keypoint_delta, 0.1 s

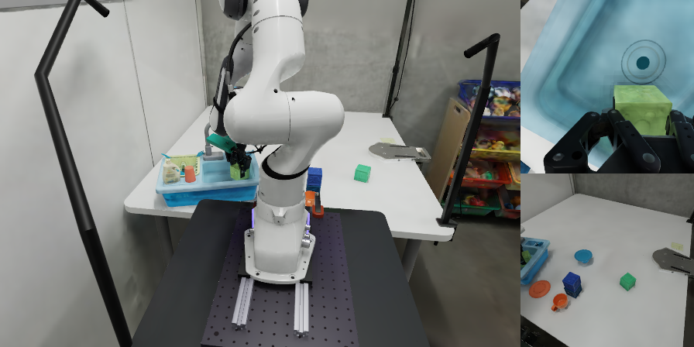R -87 653 1135, 0 100 0, -69 0 73, 46. Camera 725, 0 50 87, 100 0 0

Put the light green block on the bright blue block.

R500495498474499527530500468
